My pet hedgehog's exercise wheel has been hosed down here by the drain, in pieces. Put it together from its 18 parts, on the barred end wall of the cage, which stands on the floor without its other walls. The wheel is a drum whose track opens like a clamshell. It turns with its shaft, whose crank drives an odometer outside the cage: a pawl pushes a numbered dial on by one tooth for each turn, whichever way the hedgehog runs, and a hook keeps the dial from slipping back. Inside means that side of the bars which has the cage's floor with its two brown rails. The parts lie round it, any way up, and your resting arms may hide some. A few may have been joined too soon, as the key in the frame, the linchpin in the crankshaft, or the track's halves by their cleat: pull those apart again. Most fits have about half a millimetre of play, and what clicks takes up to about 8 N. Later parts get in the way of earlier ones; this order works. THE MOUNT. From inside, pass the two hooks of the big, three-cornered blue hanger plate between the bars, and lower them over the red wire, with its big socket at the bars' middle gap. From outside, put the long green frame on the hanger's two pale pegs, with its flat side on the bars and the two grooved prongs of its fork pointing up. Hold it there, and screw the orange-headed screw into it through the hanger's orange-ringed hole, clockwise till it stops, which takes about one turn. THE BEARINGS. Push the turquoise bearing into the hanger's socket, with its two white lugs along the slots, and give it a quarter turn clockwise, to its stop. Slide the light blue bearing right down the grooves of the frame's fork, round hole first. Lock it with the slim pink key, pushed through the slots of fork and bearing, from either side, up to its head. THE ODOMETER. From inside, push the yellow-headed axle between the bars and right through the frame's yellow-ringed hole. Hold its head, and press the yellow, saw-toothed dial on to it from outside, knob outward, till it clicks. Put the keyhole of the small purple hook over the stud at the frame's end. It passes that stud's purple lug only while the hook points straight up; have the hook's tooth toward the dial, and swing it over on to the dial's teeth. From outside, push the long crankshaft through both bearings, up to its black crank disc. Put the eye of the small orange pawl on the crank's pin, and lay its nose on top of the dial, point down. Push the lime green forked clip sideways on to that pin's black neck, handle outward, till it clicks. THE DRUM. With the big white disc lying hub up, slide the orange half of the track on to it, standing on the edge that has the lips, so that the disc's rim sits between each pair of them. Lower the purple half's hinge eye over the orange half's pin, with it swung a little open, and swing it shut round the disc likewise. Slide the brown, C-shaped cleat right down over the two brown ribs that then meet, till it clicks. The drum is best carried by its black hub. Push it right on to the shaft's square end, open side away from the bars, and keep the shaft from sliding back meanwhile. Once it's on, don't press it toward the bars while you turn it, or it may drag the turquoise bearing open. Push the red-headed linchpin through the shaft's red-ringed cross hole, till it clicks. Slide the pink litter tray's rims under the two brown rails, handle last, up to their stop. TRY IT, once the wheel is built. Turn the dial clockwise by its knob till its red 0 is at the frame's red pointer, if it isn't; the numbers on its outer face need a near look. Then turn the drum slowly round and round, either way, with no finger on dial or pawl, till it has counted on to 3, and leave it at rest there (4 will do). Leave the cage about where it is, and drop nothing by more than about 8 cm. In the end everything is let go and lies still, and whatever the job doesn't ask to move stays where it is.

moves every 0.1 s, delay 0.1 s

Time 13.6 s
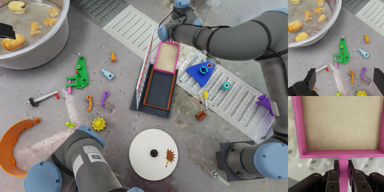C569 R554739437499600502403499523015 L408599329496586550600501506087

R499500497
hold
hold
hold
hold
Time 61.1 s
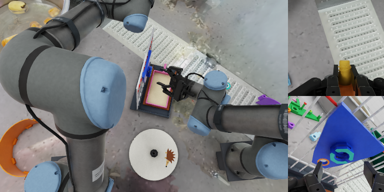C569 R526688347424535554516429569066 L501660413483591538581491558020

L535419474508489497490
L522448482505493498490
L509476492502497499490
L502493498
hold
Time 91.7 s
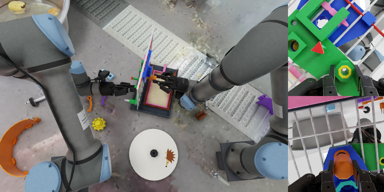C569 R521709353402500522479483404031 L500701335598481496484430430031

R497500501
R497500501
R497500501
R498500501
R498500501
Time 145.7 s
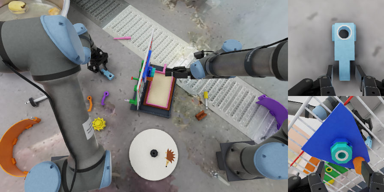C569 R533690352401516504514573567060 L446743379521596483437500422023

L501500499500500500478
L501500499500500500484
L501500499500500500484
L501500499500500500484
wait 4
L500495499
L500490499
L500486500
L500486501
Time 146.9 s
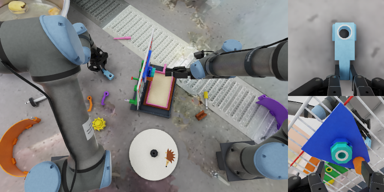C569 R533690352401516504514573567060 L446740379521596483437500422017

L500485501
L500485501
L500490500
L500495500
hold
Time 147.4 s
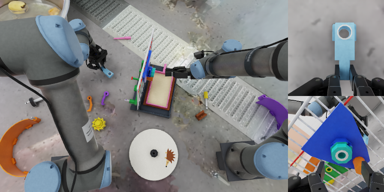C569 R533690352401516504514573567060 L446736379521596482437500422017

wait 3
L501499500
L502498500500502499490
L505495499500505497490
L507492498501509495490
L510489497501511494490
L512487496502513493490
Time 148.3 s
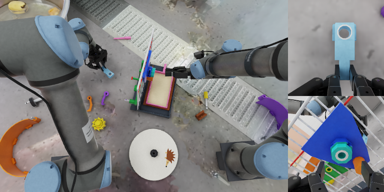C569 R533690352401516504514573567060 L449733378524595481431504428017

L515484495502515491490
L516481495503517490490
L518480494503519489490
L519477494505520488490
L521475493506521486490
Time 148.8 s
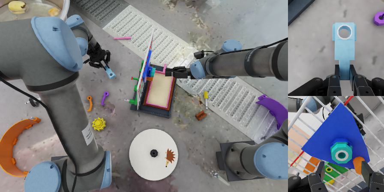C569 R533690352401516504514573567060 L456725376533592477416518449017

L522473492507521485490
L523472491507522484490
L523470491508522484490
L524468491509523483490
L524466491510522483490
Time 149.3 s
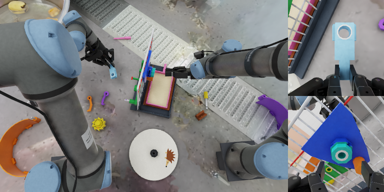C569 R533690352401516504514573567060 L467712372547584474412544483017

L524465491511522482490
L524465491512521483490
L523464492513520482490
L523464492514519483490
L521464492514517482490
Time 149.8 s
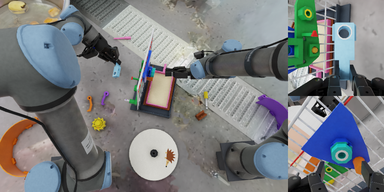C569 R533690352401516504514573567060 L478696367560575472428566520017

L520465492514516483490
L519466491514515484490
L518467492514514485490
L517469494514513486490
L516472494513511486490
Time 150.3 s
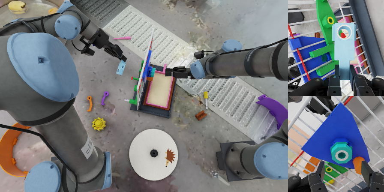C569 R533690352401516504514573567060 L486681364571564472454573550017

L514473495513510488490
L512475495511508489490
L510479495510507491490
L508482497509506492490
L507485498507505493490
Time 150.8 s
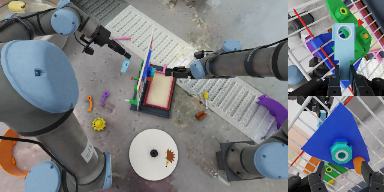C569 R533690352401516504514573567060 L492671362577557473473569567017

L505489498505504495490
L503493500503502497490
L501497500
hold
hold
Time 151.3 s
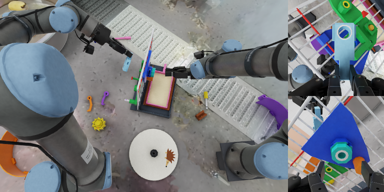C569 R533690352401516504514573567060 L493668361579555473478567571017

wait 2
L501500500
L502499499503502498490
L505498497505504495490
L507497496509506492490
L509496495510507490490
L510497494513507488490
L511495494514508487490
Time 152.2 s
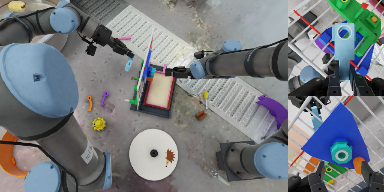C569 R533690352401516504514573567060 L496666360583549473492558581017

L511495494516508486490
L511494495518508485490
L512495495519507485490
L511495495519506485490
L510494496518505486490
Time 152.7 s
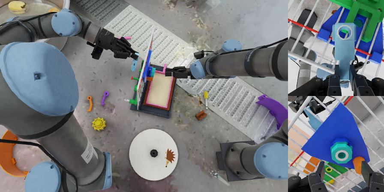C569 R533690352401516504514573567060 L502663357589537475513532594017

L509495497517504487490
L508496498516503489490
L507497499515503490490
L506497499512502492490
L504498499509501494490
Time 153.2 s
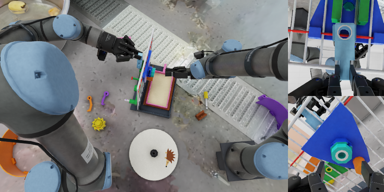C569 R533690352401516504514573567060 L505661356594527478522505598017

L502499500505500497490
L501500500503500498490
hold
hold
hold
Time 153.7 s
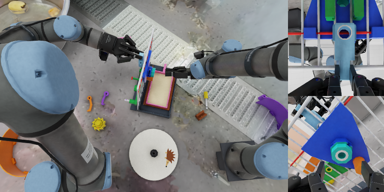C569 R533690352401516504514573567060 L506660356595525479522499598017

hold
L502502500
L504503499500500501490
L506505499
L506505499
L504503499
L502503500
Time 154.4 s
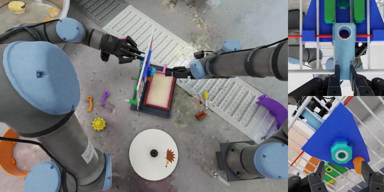C569 R533690352401516504514573567060 L508662356594526479522500598017

L501503500
L501503500
L501503500
L500504499
L500504500
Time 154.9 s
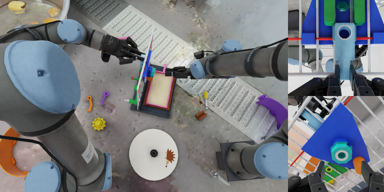C569 R533690352401516504514573567060 L508663356594526479522500598017

L500504500
L500504500
L500504500
L500504500
L500504500
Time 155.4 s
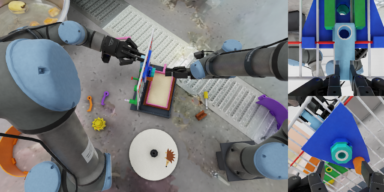C569 R533690352401516504515573567060 L508665356594526479522500598017

L500507500
L500510500
L500509500
L500508500
L500508500
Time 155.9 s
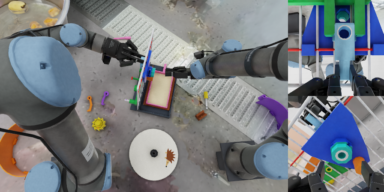C569 R533690352401516504515573567060 L508668356594526479522500598017

L500510500
L500506500
L500505500
L500505500
L500507500
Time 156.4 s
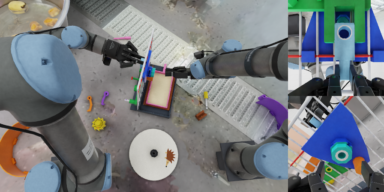C569 R533690352401516504515573567060 L508671356594526479522500598017

L500506500
L500505500
L501505500
L501505500
L500504500
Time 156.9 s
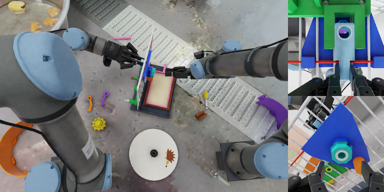C569 R533690352401516504515573567060 L508674356594526479522500598017

L500503500
L500503500
L500504500
L500503500
L500503500
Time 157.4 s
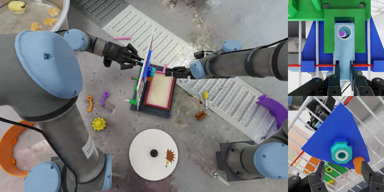C569 R533690352401516504515573567060 L508675356594526479522500598017

L500502500
L500503500
L500503500
L500503500
L500503500
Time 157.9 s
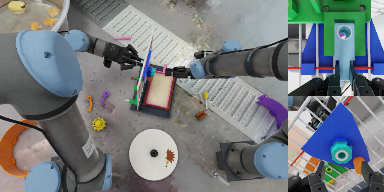C569 R533690352401516504515573567060 L508676356594526479522500598017

L500503500
L500503500
hold
hold
hold
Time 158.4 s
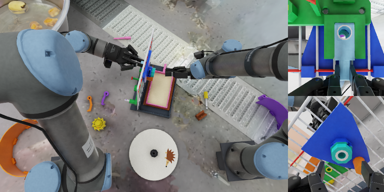C569 R533690352401516504515573567060 L508677356594526479522500598017

hold
L500500500500500501515
L500500500500500501515
L500500500500500501515
L500500499500500500507
hold
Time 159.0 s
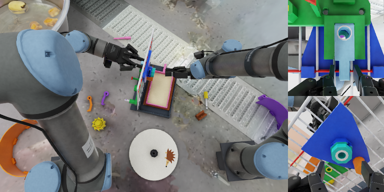C569 R533690352401516504515573567060 L508677356594527479522500598031

hold
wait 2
L493500503499500502500
L478500507498498504500
L471500509497497506500
L479500506498498504500
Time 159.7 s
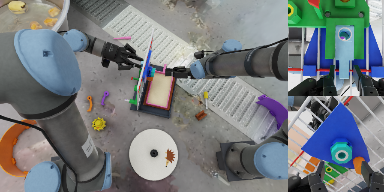C569 R533690352401516504515573567060 L502677358593530480520503598031

L493501502
hold
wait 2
L499503502500501501500
L497511509499503505500
L494522519498507511500
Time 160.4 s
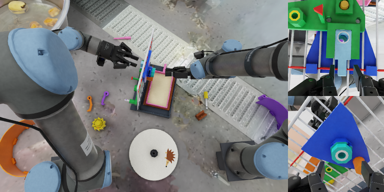C569 R533690352401516504515573567060 L500678359592532479521504598031

L491536532497510519500
L487547544496511525500
L483557557497510531500
L480564569499507535500
L479568582503503539500
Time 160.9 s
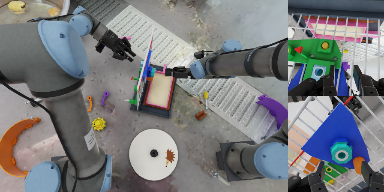C569 R533690352401516504515573567060 L493699380569564465530519593031

L479566591506498540500
L480560597510494540500
L483552597513490537500
L487542593516488533500
L492531582516487528500
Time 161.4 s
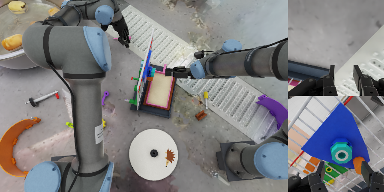C569 R533690352401516504515573567060 L484725422522596482508517598031

L495522568515487522500
L498514551513489516500
L499508531509493509500
L501503513504497504500
L501501503
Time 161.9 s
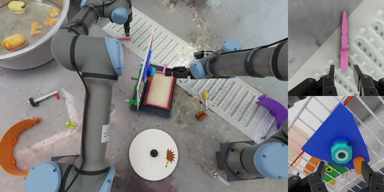C569 R533690352401516504515573567060 L482731444500600500492500600031

hold
hold
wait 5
L500506500500500500507
L500512500500501500507
L500512500500501500507
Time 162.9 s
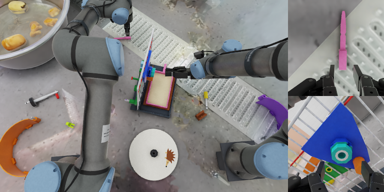C569 R533690352401516504515573567060 L482733444500600500491500600038

L501512500
L501512500
L501511501
L500509501
L500509501
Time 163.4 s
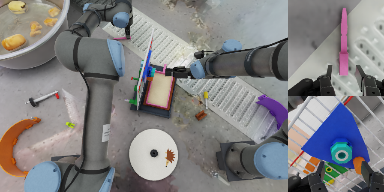C569 R533690352401516504515573567060 L483738444500600500492500600038

L500511500
L500512500
L500511500
L500511500
L500507500
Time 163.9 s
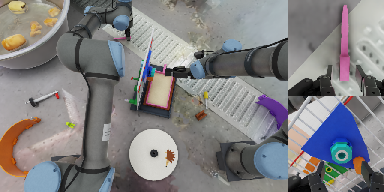C569 R533690352401516504515573567060 L483743443500600500492500600038

L500504500
hold
L500500500500500500462
L500500500500500500462
L500500500500500500463
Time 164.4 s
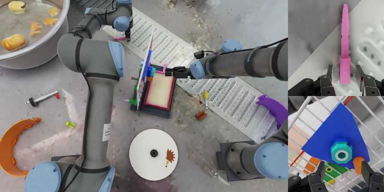C569 R533690352401516504515573567060 L483743444500600500492500600023

L500500500500500500478
L500500500500500500484
L500500500500500500484
L500500500500500500484
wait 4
L500495500
L500490500
L500486500
L500483501
